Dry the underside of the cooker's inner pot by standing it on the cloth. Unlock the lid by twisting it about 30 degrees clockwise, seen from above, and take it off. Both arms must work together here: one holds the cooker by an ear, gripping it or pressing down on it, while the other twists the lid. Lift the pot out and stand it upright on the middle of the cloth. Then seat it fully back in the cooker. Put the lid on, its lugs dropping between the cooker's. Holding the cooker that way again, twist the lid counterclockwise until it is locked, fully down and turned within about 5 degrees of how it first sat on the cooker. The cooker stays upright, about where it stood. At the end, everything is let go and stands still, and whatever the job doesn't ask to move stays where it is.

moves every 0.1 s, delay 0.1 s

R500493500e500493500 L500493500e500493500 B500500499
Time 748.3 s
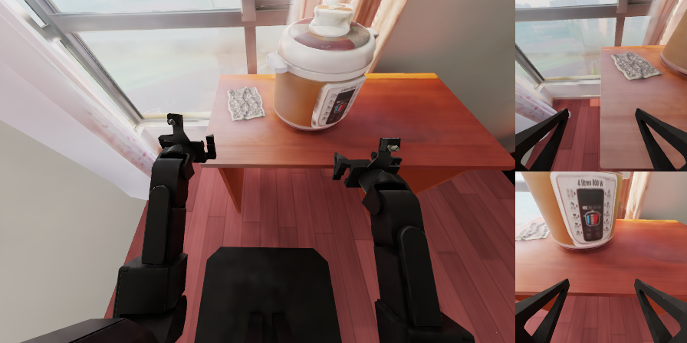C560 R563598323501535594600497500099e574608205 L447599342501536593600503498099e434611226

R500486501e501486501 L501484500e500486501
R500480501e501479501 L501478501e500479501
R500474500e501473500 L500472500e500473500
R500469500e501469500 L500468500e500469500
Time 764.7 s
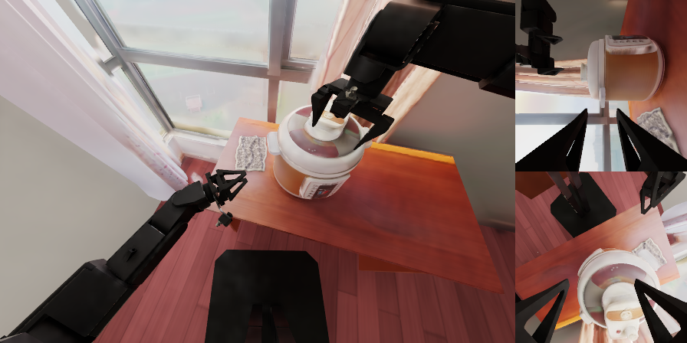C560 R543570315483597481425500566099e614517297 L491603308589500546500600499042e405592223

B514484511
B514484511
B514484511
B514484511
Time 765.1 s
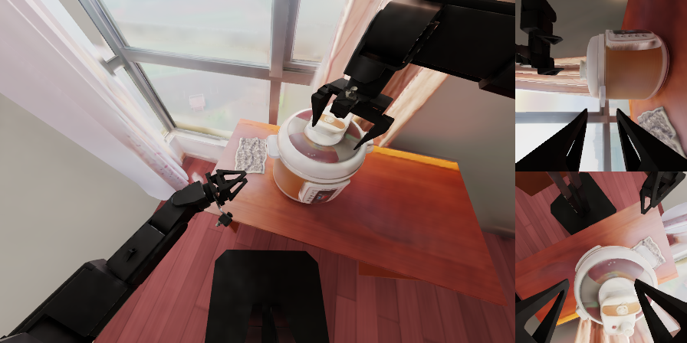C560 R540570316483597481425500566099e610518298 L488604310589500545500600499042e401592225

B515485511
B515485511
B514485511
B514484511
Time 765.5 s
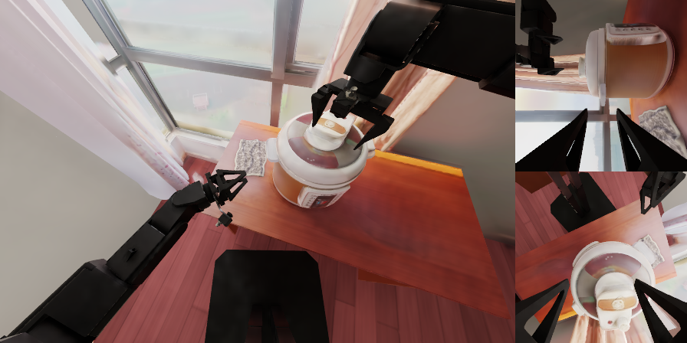C559 R542570317483597481425500566099e613518299 L490604310589500546500600499042e404592225

B514484510
B514484510
B514484511
B514484511
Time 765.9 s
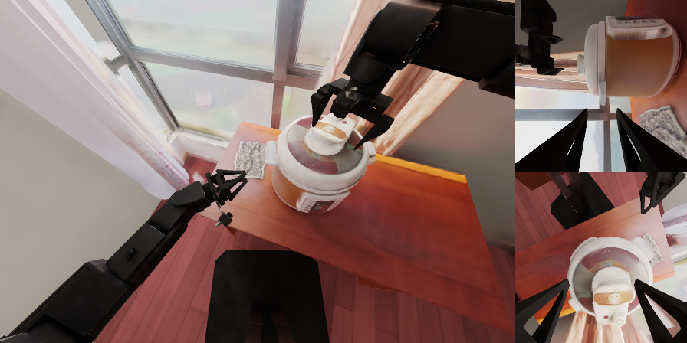C560 R539570315483597481426500567099e610518296 L487604309589500545500600499042e399592225

B514485511
B514485511
B514485511
B514484511
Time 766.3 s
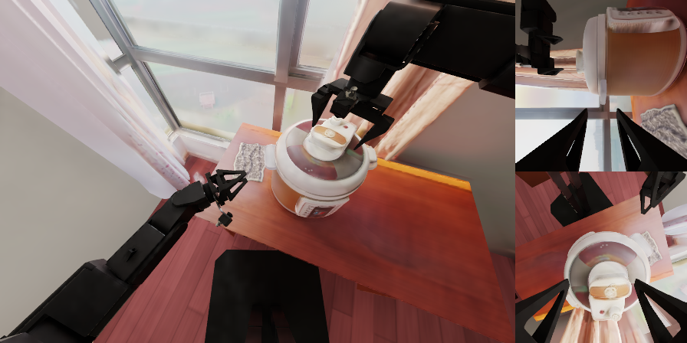C560 R544572309483597481425500566099e615520291 L492606303589500545500600499042e405594219

B514484511
B514484511
B514484511
B514484511
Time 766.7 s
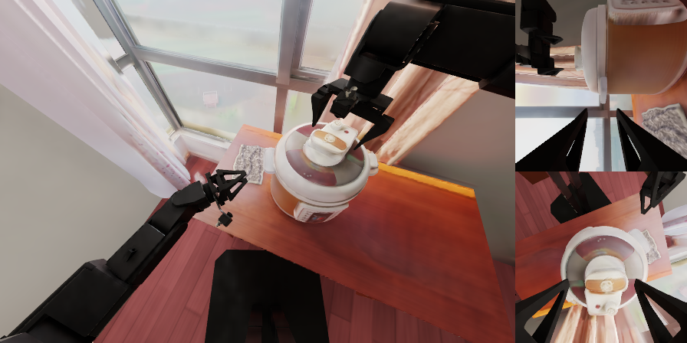C560 R542572313483597481425500566099e613520295 L490606307589500546500600499042e403594222

B514484511
B514485511
B514485510
B514485510
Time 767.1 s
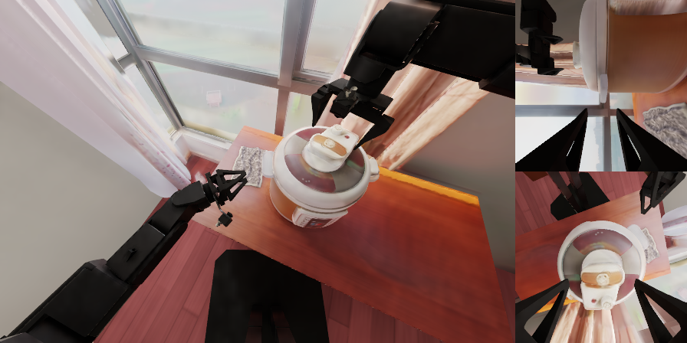C560 R536572311483597481426500567099e606519293 L484605305589500545500600499042e396594221

B514484511
B514484511
B514484511
B511488508
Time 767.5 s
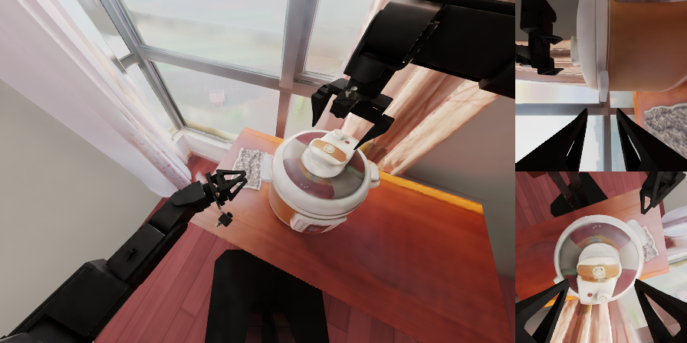C559 R539569314483597481426500567099e609517295 L487603308589500545500600499042e399591224

B508492504
B504495502
hold
hold
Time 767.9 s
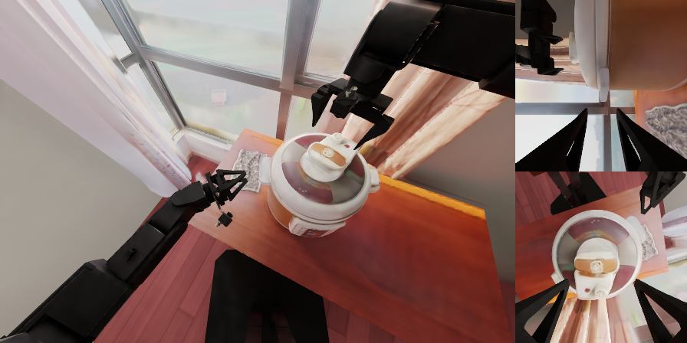C560 R542570313483597481426500567099e613519294 L490604307589500545500600499042e404593223

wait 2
R501507496 L511501500500502501500
R501514493499501500500 L521503501
R500513491 L520500501
R501513490e502500498 L517501502499502499500
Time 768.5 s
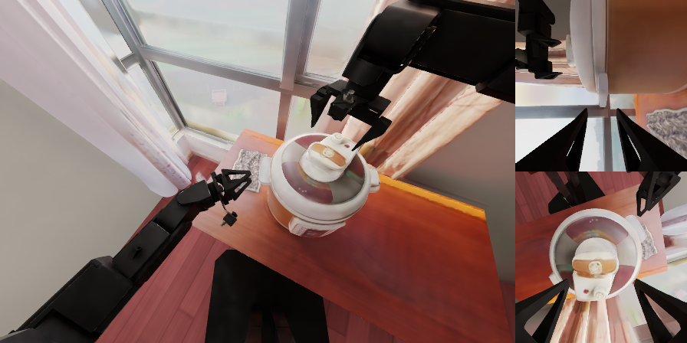C560 R542573312482597481426500567099e613520294 L496604307590500543500600500042e406594225

R502509494e503494498 L514503504
R504506493 L515501506
R503505494 L514501504
R502506495 L509503502
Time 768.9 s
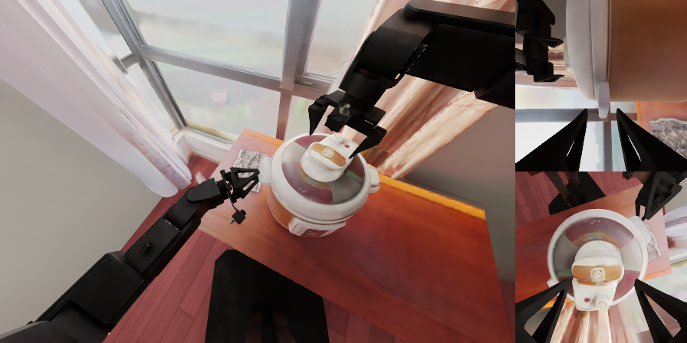C560 R542576311482597482426499567099e614521294 L501605308591501542499600500042e409596228

R502504496 L507502503
R502504496e501493499 L507501503
R502503496e501491500 L508500504
R504500497 L509500503
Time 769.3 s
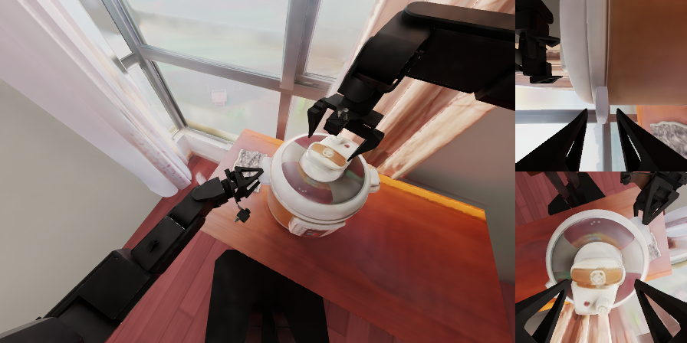C560 R542577310482597481426499567099e614520294 L503605309591501542499600499042e411597229

R502499498 L508501503
R501500498 L505501501
L502501501
hold
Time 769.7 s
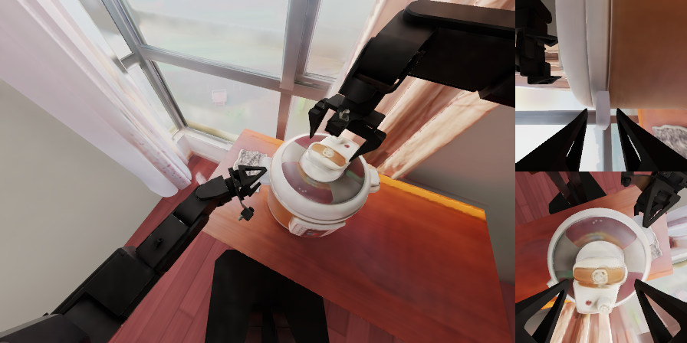C560 R542577310482597481426499567099e614520294 L505605310591501542500600499042e412598230

hold
hold
hold
hold
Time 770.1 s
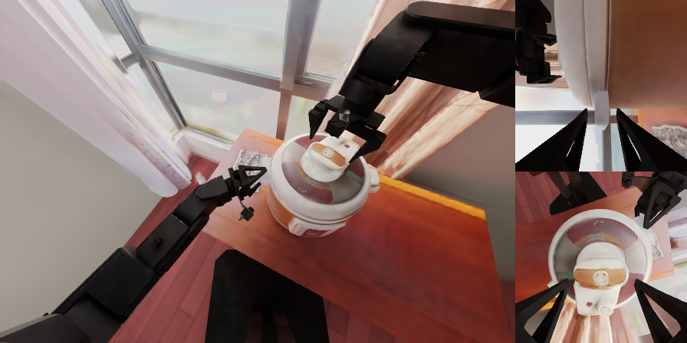C560 R542577309482597481426500567099e614520293 L505606310591501542499600499042e412598230

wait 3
R500505499
R499512497
R498509496
R497510494
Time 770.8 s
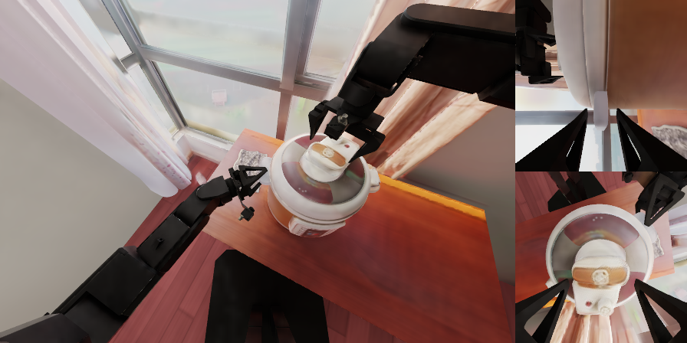C560 R543580309484597482426500567099e614521293 L505606310591501542499600499042e412598230

R497509497499501500500
R497511496
R498508495
R497506496
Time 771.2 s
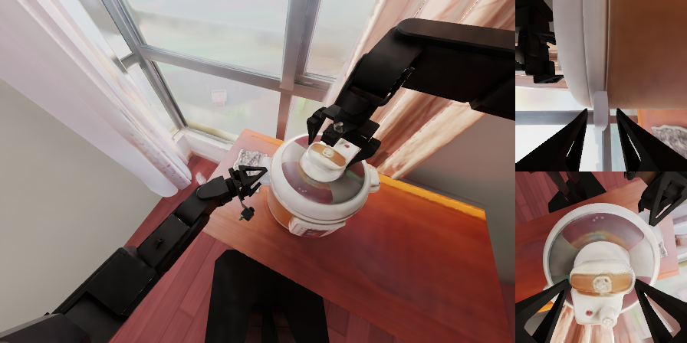C560 R542583309484597481427501568099e614523293 L505606310591501542499600499042e412598230

R496506497
R496508496e500503500
R496509496e500503500
R498505496
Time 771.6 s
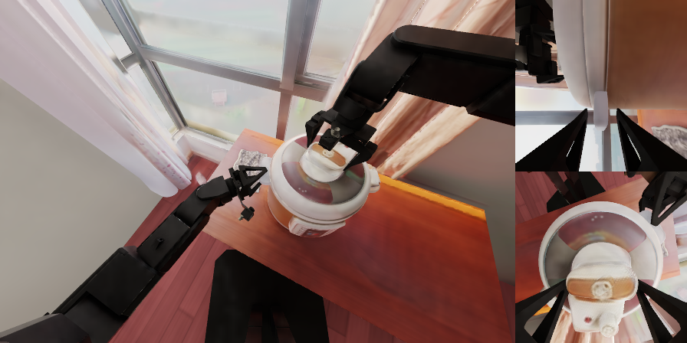C560 R542585308483597482427500568099e614525293 L505606310591501542499600499042e412598230

R498503497
R498502497
R498502497
R498502497
R498502497
R498502497
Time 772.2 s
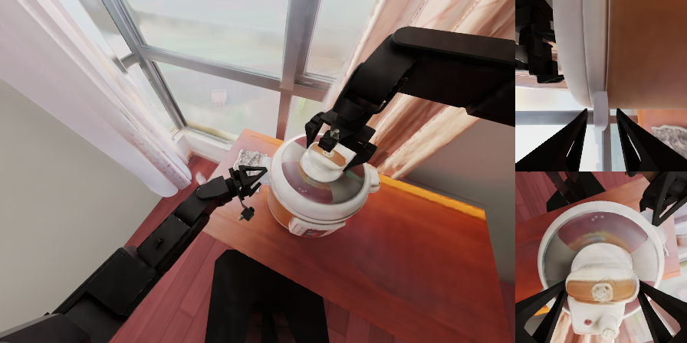C560 R542586308483597482427500568099e614525293 L505606310591501542499600499042e412598230

R499501499
R499500499
hold
hold
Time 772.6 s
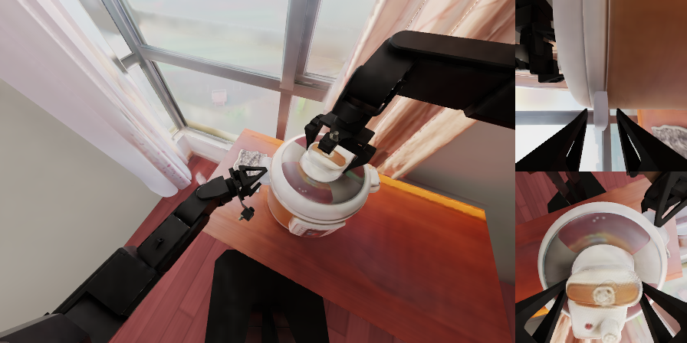C560 R542586308483597481427500568099e614526293 L505606310591501542499600499042e412598230

hold
R499499501500500500482 L500499500500500500465
R499499501501500500482 L500499500500500500465
R500499501500500500489 L500499500500500500478
R500499501500500500489 L500501499500500500493
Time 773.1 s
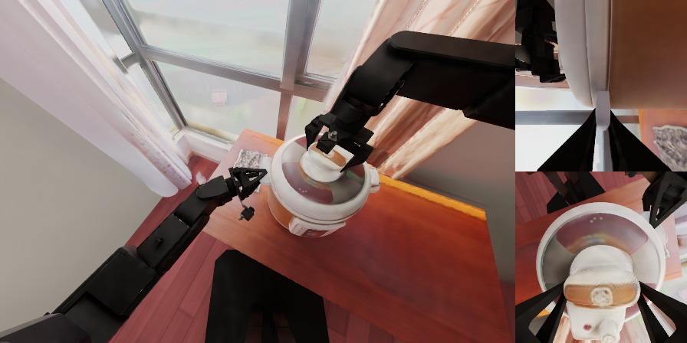C560 R541586308483597482427500569093e614525293 L505605310591500542500600500016e412598231

R500496502500500500489 L500501499500500500493
R500493503 L500501500500500500493
R500491504
R500492504e497485503
R499492504e497485503
R499493503500503500490
R499494503501507500490
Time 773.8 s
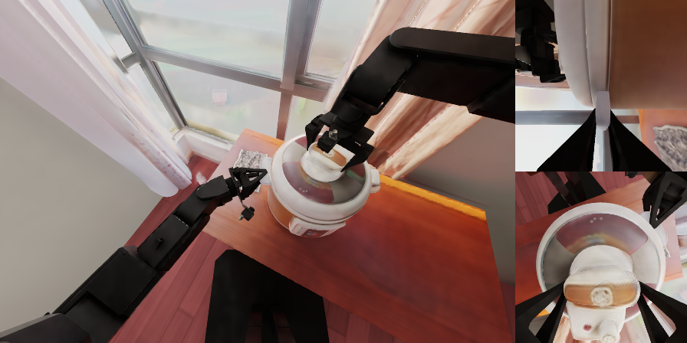C560 R541586308483597481428501569093e614523293 L505605310591500542500600500016e413598231

R500494503501510500490
R499494503500513500490
R499494502501514500490
R500494502501515500490
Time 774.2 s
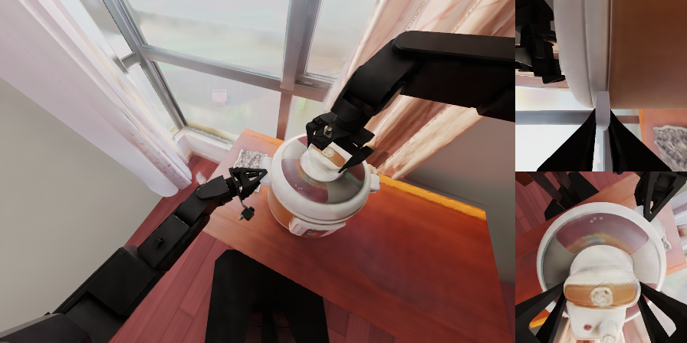C560 R541586308482597484440501580093e616521292 L505605310591500542500600500016e413598231

R499495502500517501490
R499495502500517501490
R499495502501516501490
R500496501501515501490
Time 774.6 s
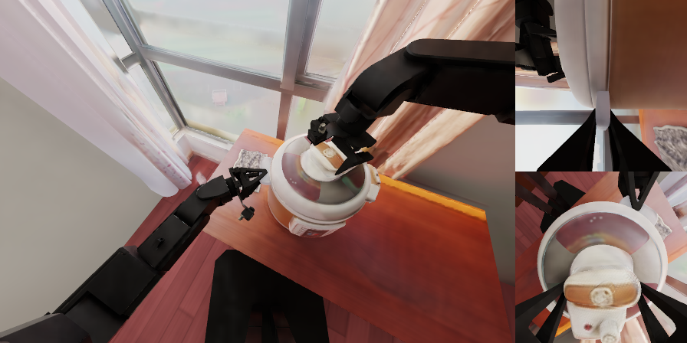C560 R542586308478597489460502592093e620521289 L505605310591500542500600500016e413598231

R499495501501514501490
R499494502501514501490
R499495502501511501490
R498495502501509501490
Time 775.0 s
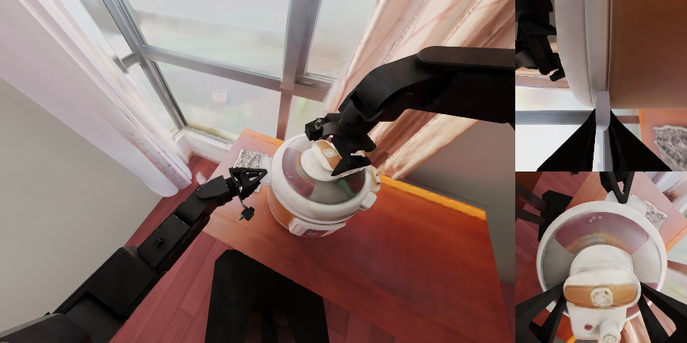C560 R542587308477597494479501598093e622521286 L505605310591500542500600500016e413598231

R498495502501505501490
R498494501
R498494502
R498494501
